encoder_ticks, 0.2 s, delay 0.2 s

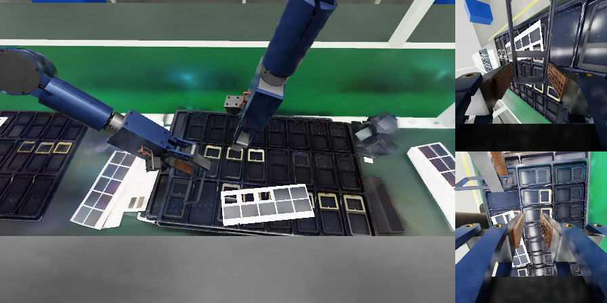R joints -150 -62 94 -63 70 4, 299 -18 193, 7 24 -97, 98 -19 3, 25. L joints 3 22 -125 54 -35 -40, 257 73 146, -7 -70 -71, 12 70 -70, 48. Torso joints 84. Base. Head 0 57. Camera 22 2 570, 55 1 -84, 0 -100 -1
339,1348,3114,1333,2849,2096,25,2077,2293,627,2659,1648,1589,48,84,0,0,2048,2048,2700

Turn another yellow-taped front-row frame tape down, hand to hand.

318,1250,2988,1336,2955,2052,26,1966,2401,644,2843,1552,1309,43,84,0,0,2048,2048,2698
